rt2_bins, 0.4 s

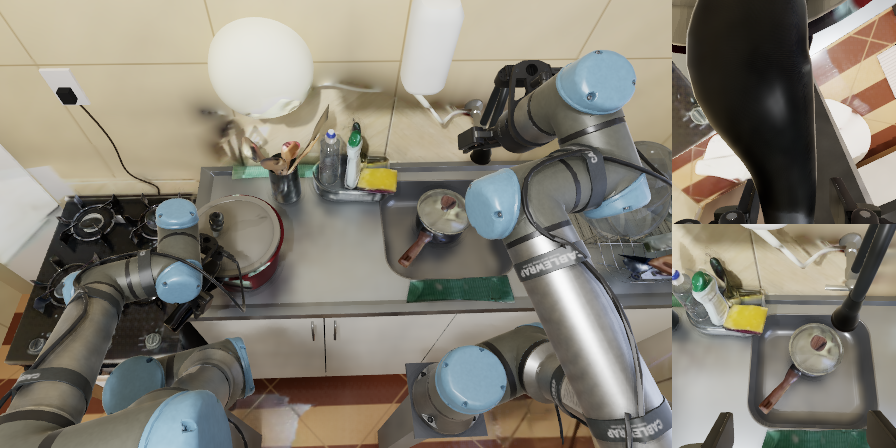R 374 -358 634, 49 2 -87, 3 -100 -1, 88. L 210 285 272, -23 14 -96, -52 -85 0, 50. Camera -162 -42 1219, 54 -3 -84, -3 -100 1

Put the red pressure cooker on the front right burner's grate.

0 128 128 128 128 128 128 0 138 126 148 116 129 133 1
